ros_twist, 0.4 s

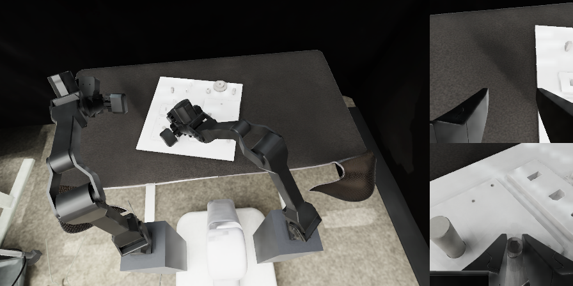R 434 137 37, 58 53 -62, 66 -75 -1, 9. L 448 342 197, 76 -11 -65, -13 -99 1, 38. Camera -116 7 841, 49 -2 -87, -9 -100 -2

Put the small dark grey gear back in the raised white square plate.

right_twist: {linear: {x: 0.016, y: -0.028, z: 0.063}, angular: {x: -0.01, y: 0.02, z: -0.05}}
right_gripper: {position: 0.001}
left_twist: {linear: {x: 0.000, y: 0.000, z: 0.000}, angular: {x: 0.00, y: 0.00, z: 0.00}}
left_gripper: {position: 0.039}
